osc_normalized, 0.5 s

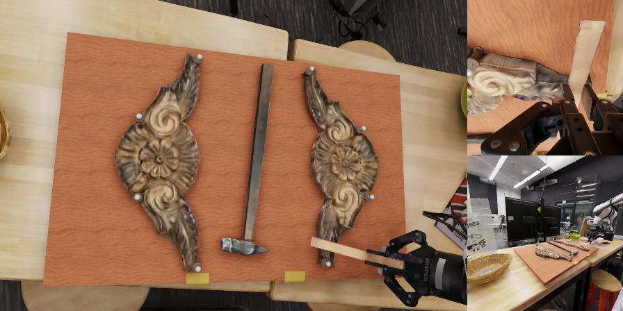R 321 -233 115, 12 42 -90, -95 30 1, 17. Camera 449 193 732, 12 -24 -96, -5 -97 24

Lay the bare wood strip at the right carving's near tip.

[-0.106, -0.251, -0.092, 0.010, 0.005, 0.153, 1.00]
